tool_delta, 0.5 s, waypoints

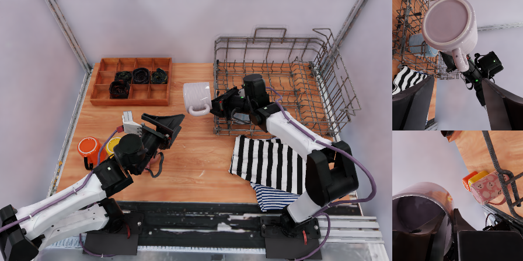R 23 727 523, -77 44 47, 23 87 -44, 7. L -67 663 416, 43 8 90, 20 -98 -1, 68. Camera 948, -1 86 50, 100 2 0

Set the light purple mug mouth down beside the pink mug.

R481467483512493496493 L491525515489497489501
